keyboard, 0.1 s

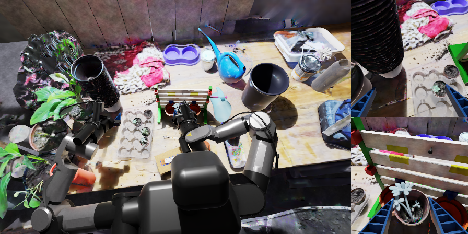R 13 957 453, -24 50 83, 96 0 28, 54. L -349 900 405, 10 60 79, 99 2 -13, 101. Camera 1137, -2 92 39, 100 2 0

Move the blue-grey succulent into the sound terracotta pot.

R> d22 e5 x41
